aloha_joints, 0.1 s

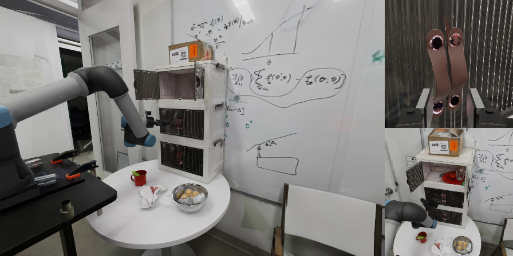R joints -173 -24 84 -233 -128 4, 784 76 423, 85 -52 -10, -52 -85 1, 27. Camera -22 -668 609, 81 55 -20, 56 -83 0
[-3.022, -0.411, 1.468, -4.071, -2.236, 0.070, 0.32]

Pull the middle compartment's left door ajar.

[-3.015, -0.309, 1.311, -4.143, -2.292, -0.001, 0.32]
